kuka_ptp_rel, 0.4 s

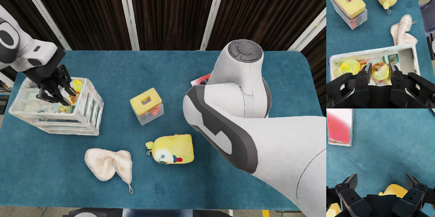R joints 5 -5 4 -146 1 140 19, 444 -179 167, 0 0 -100, -83 -56 0, 85. L joints 12 0 1 -127 -14 106 71, 435 299 229, -27 -31 -91, -96 14 24, 32. Camera 180 -31 841, 35 2 -94, 5 -100 -1

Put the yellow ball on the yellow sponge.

L: PTP_REL {A1 0.02, A2 -2.51, A3 0.14, A4 2.98, A5 0.41, A6 -5.38, A7 -1.28}
L: GRIP(0.0)
